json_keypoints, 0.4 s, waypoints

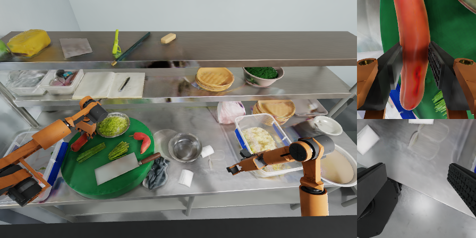R 387 -269 178, 34 18 -92, 46 -89 0, 72. L 603 462 106, 15 40 -90, -32 -84 -43, 29. Base. Camera 58 1 853, 66 -4 -75, -3 -100 2
{"right": {"points": [346.4, -290.1, 289.2, 365.8, -227.9, 178.4, 408.4, -309.8, 178.3]}, "left": {"points": [584.7, 413.8, 214.1, 595.5, 441.5, 95.3, 610.9, 482.6, 116.3]}, "base": [0.0, 0.0, 0.000]}

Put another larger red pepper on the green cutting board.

{"right": {"points": [346.6, -289.9, 289.2, 366.0, -227.7, 178.4, 408.5, -309.6, 178.3]}, "left": {"points": [584.8, 413.8, 214.1, 592.1, 432.5, 90.7, 614.4, 491.6, 120.8]}}
